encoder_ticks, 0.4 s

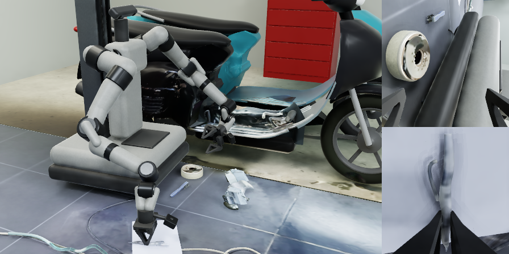R joints 13 44 8 -95 -12 65 -49, 289 -466 18, 0 0 -100, 18 -98 0, 9. L joints -26 45 -46 -65 32 49 -91, 298 201 126, -38 -86 -34, -15 -31 94, 90. Camera 848 -1605 905, -31 89 -34, 94 33 0
2200,2543,2136,971,1917,2788,1487,9,1750,2563,1523,1310,2417,2604,1011,90

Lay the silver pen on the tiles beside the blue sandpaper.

2234,2595,2154,862,1932,2849,1457,0,1750,2563,1523,1310,2417,2604,1011,90
